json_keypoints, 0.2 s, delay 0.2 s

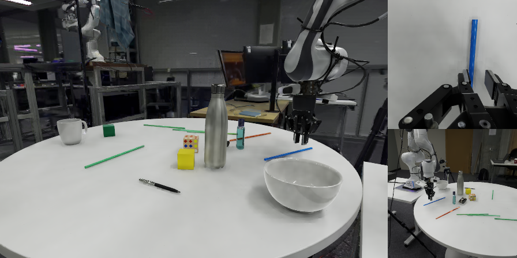R 352 -266 46, -1 0 -100, -90 44 1, 27. Camera 196 605 285, 57 -78 -24, -81 -59 0
{"arm": {"points": [353.8, -266.3, 165.5, 373.1, -276.7, 45.2, 331.2, -256.3, 45.8]}}

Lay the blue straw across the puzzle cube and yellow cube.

{"arm": {"points": [352.1, -269.6, 159.8, 372.4, -279.1, 39.6, 330.5, -259.3, 39.9]}}
